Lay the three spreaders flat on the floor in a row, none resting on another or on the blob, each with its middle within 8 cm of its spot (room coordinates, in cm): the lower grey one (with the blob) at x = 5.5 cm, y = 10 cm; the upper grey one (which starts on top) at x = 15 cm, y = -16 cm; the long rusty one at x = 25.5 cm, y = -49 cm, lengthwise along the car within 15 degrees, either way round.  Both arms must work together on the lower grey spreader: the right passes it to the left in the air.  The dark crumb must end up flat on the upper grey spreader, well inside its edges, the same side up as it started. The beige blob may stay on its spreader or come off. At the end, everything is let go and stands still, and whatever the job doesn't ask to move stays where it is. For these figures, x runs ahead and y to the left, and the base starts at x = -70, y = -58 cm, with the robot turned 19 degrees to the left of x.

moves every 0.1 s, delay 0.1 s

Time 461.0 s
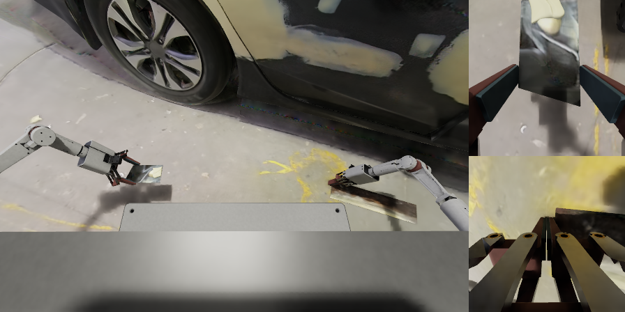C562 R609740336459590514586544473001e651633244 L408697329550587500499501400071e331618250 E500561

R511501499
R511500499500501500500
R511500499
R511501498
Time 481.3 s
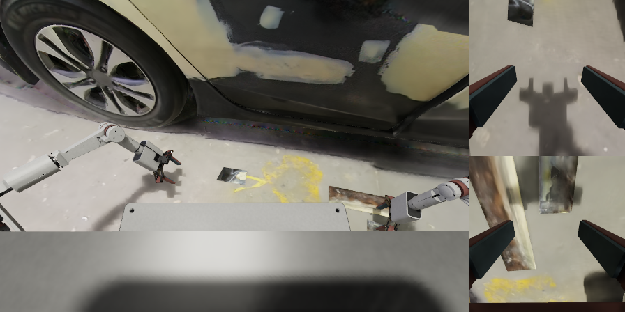C561 R638718300500600501469501405077e672611223 L441711343549587492483500401077e353622279 E500561

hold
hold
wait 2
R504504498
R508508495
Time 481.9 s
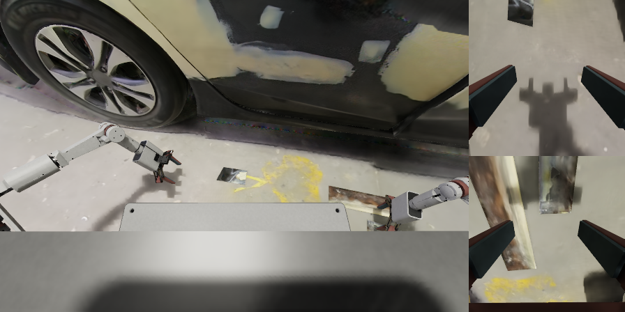C561 R639719299500600501469501405077e672610222 L441711343549587492483500401077e353622279 E500561

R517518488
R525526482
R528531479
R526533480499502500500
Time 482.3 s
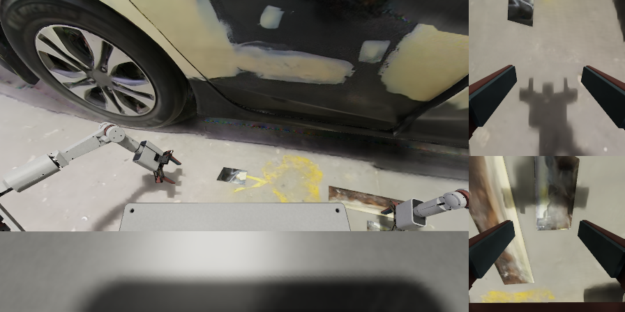C561 R648728294500600501469501405077e672609219 L441711343549587492483500401077e353622279 E500561

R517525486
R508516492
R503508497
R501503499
